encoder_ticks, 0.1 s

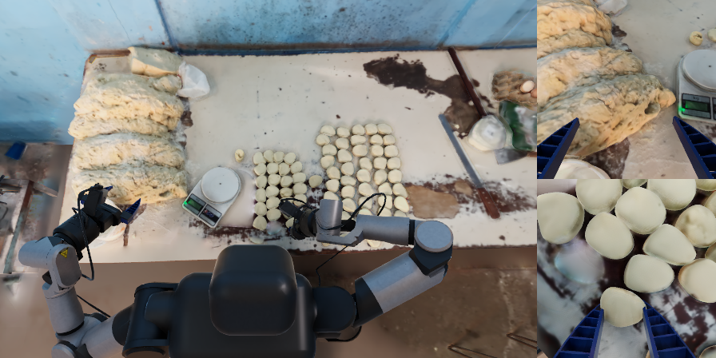R joints -82 -85 91 -140 112 -49 117, 278 -160 24, 19 27 -94, 82 -58 0, 39. L joints 19 51 55 -124 -89 -77 -65, 338 409 186, 74 -31 -60, -39 -92 -1, 102. Camera 67 -46 1144, 33 -2 -95, -1 -100 2
1119,1082,3082,455,3321,1488,3375,39,2267,2626,2678,636,1040,1166,1311,102

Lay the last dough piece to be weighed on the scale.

1089,1060,3064,442,3275,1474,3357,37,2267,2626,2678,636,1040,1166,1311,102
